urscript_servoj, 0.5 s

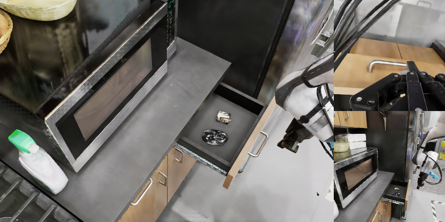R joints -23 24 -1 -141 52 160 -110, 411 -182 -19, 13 21 -97, -59 80 9, 0. Camera 198 350 904, 46 -26 -85, -50 -87 0
servoj([-0.3966, 0.4195, -0.0197, -2.4571, 0.9049, 2.7976, -1.9246])
rq_move(255)

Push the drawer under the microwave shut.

servoj([-0.4559, 0.7006, 0.0910, -2.2839, 1.0503, 2.8901, -2.0574])
